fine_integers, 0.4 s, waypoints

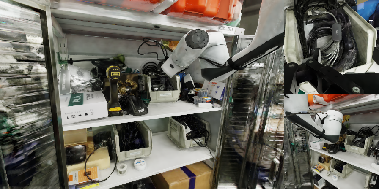R 787 -52 197, 86 -36 -36, -40 -91 -4, 87. Camera 152 433 240, 87 -44 -21, -45 -89 2
78704,-5169,19680,23819,-5360,16432,8713

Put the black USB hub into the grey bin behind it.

78927,-5128,19575,23831,-5318,16437,8739
